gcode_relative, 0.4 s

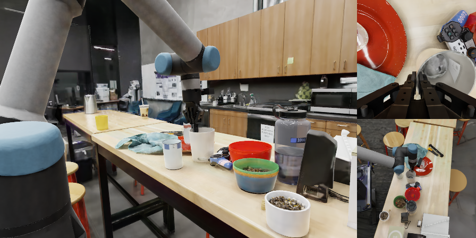R 600 77 118, -2 -7 -100, -37 -92 8, 4. Camera -105 -403 291, 77 61 -15, 62 -79 -5

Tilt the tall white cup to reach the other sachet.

G91 G1 X4.7 Y11.2 Z-1.0 A-9.3 B4.0 C-0.3 S0.0
